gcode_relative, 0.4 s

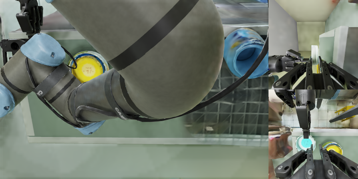R -620 -123 -24, 0 0 -100, 71 -70 0, 26. L -619 -66 -63, -71 -70 0, 0 0 -100, 26. Camera -188 -180 852, -34 -20 -92, 67 -74 -9

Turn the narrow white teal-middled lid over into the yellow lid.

T1 G91 G1 X-0.3 Y0.2 Z-15.7 A0.0 B0.0 C0.0 S23.5
T2 G91 G1 X0.0 Y0.0 Z0.0 A0.0 B0.0 C0.0 S0.0
